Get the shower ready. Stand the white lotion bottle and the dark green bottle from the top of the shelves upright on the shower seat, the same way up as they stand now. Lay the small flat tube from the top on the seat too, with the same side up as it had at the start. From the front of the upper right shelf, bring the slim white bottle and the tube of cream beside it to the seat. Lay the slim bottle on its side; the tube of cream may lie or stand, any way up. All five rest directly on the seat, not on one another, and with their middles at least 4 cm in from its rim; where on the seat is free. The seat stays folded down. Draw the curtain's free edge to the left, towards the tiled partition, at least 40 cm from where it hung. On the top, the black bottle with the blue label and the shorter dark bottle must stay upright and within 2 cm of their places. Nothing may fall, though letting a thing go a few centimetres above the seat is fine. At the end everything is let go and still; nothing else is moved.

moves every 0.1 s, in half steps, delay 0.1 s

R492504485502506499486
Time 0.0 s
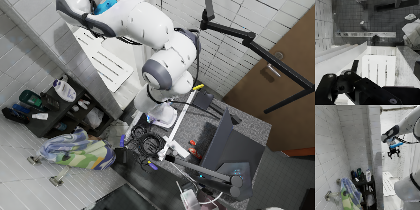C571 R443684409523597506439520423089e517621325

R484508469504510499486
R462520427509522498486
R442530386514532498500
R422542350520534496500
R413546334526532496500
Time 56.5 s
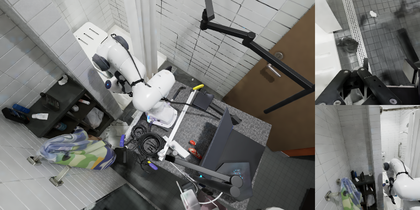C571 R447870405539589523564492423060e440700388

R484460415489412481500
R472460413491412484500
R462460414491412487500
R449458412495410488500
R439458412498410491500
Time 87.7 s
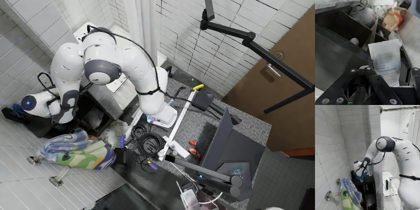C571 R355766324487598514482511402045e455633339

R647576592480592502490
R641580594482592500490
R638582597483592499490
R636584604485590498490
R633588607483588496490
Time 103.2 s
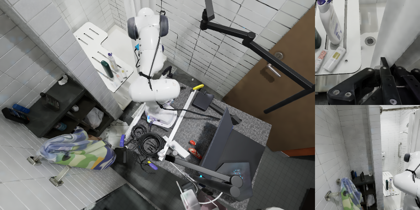C571 R465827486448572546566501575006e492676412

R495498497497500497495
R495498497
R497498497
hold
hold
hold
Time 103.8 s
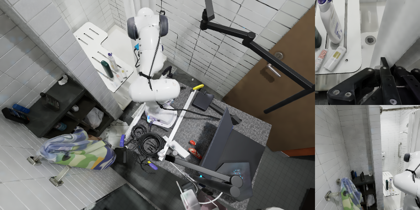C571 R464827485449573545566500575006e492675411

hold
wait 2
R498496483
R495496467
R488496428500496500495
R480496392500494500495
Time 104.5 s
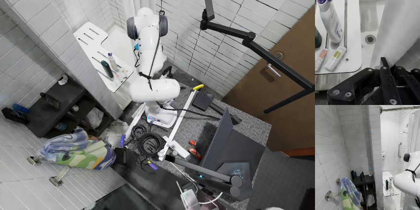C571 R464827484449573545567501574006e491674411

R467496362502488499495
R456496347503486500495
R441496342503484500495
R431496342501484502495
R424496346501484502495
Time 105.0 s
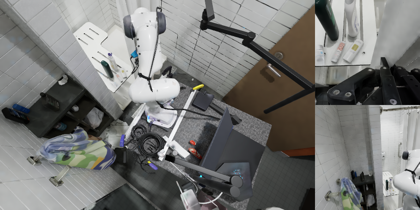C571 R456826464448574543564501577006e488668408

R419496350503484500495
R416498353503482500495
R418498354504482502495
R419498359504480502495
R421498362504480502495e444488475
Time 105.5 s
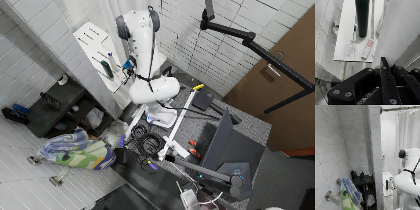C571 R438826436443574537556502583006e479664404

R422498366504480499495e442490474
R422498369504480499495
R421498370504478499495
R422498374504476499495
R425498387504476499495
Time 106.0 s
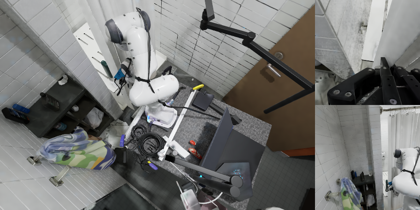C571 R422826413439574529546502589006e468663399

R426498400506478500495
R428498436506480500495
R428500467507482502495
R438500493507486502495e468508485
R444500512507488502495e475510490
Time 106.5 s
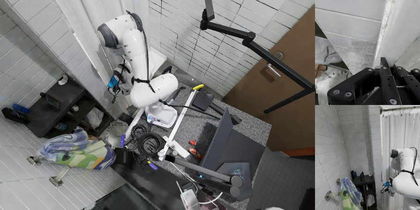C571 R411826399437574522536503593006e461663395

R458500516506492500495
R472500514506496500495
R484500512
R491498511
R491498511
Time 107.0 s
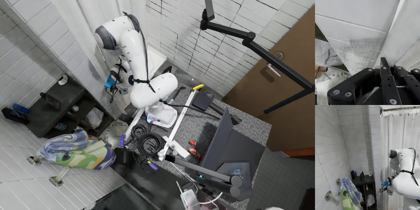C571 R406826400436574521533502594006e459664394

R491498511
R492498509
R492498509
R495498507
R498498507
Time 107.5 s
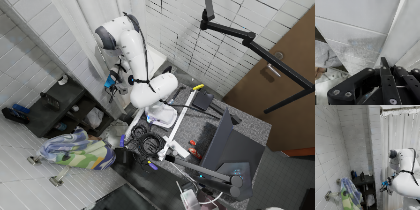C571 R405827401436574522533501594006e458664394

R501498504
R501498504
hold
hold
hold
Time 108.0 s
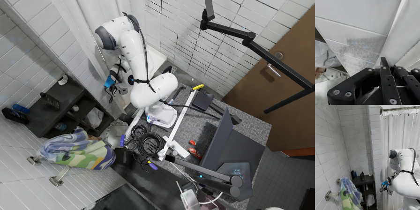C571 R405827401436574522533500595006e458665394

hold
hold
hold
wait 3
R500498500500500500519
R500498500498500501519
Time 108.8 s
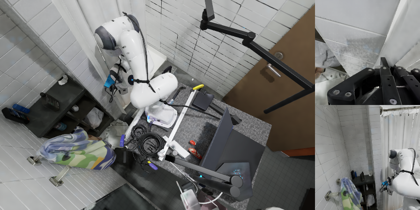C571 R405827401436574522532500595006e458665394

R500498500498500501519
R505502493497500500508
R507506486
R508508485
R508510485
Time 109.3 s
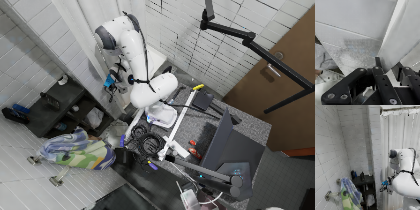C571 R404825403435572523532498595025e458664394

R507508486
R505508488
R503506492
R500506494
R512496492
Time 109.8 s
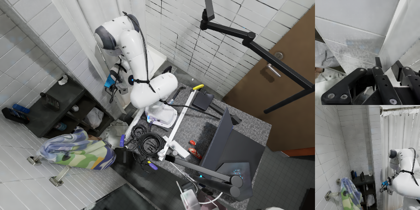C571 R405826401436573523532499595025e459664394

R523484490
R555462481498500501540
R580438475498500501540
R592418475501500504540
R595406478504500505540
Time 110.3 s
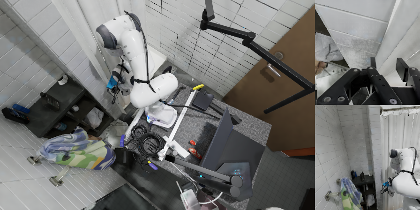C571 R412825397437575521533501595046e461662394

R576414484505500506536
R553426488505498506523
R526446493505496506510
R507462499504496507500
R497472503502496506500
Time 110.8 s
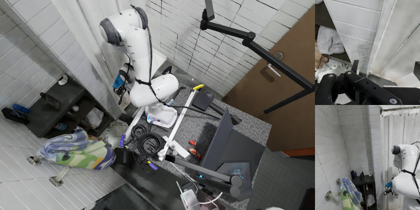C571 R425816394438575522534500594089e468652391

R495478504502498506500e500484484
R497480505502498506500
R497480505502498506500
R495482504
R496486501
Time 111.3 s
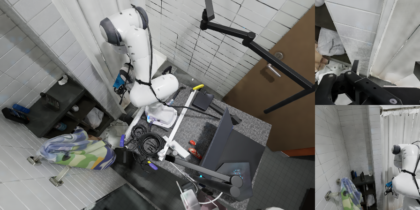C571 R425814394436574522533501594089e469651391

R496490498
R497496497
hold
hold
R501504502
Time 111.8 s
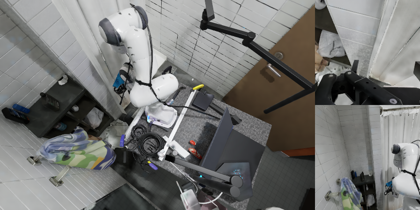C571 R425812394435573522532500595089e469649389

R501504502
R501504502
R501504502
R500504500
R500504500
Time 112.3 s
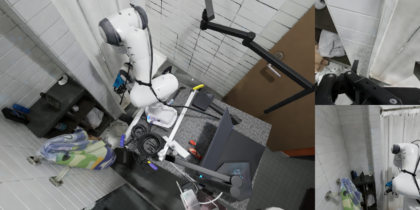C571 R425812394435573522532500595089e469649389

R500504500
R500504500
R500504500
R500504500
R500504500
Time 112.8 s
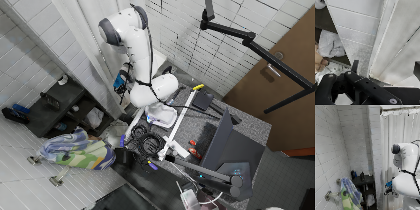C571 R425812394435573522532500595089e469649389

R500504500
R500504500
R498504501
hold
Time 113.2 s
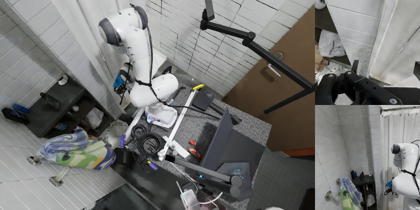C571 R425812394435573522532500595089e469649389

hold
R498502504
R498502504
done
